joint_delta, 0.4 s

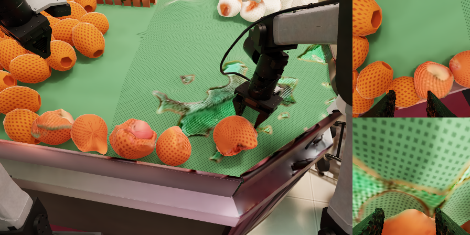R joints 13 118 83 -66 -12 50, 315 -167 25, -23 16 -96, -63 -77 2, 49. L joints 6 105 112 -87 0 43, 362 316 223, 17 2 -99, -59 -80 -12, 32. Camera -84 -8 559, 61 4 -79, 3 -100 -3

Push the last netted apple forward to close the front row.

R581476446486437490499 L500500500500500500499
